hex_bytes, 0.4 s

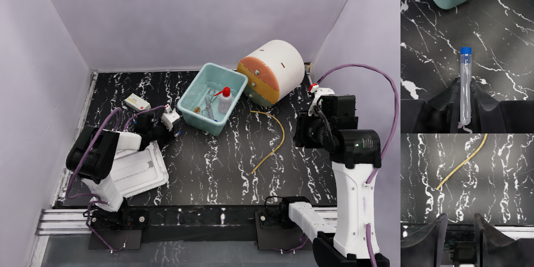R 295 636 358, -1 75 66, 100 0 1, 32. L -132 930 532, 64 59 49, 61 -1 -79, 11. Camera 949, -1 86 50, 100 1 0

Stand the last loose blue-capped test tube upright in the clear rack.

800800800800800800A218F78EA70E7CA803820FFF
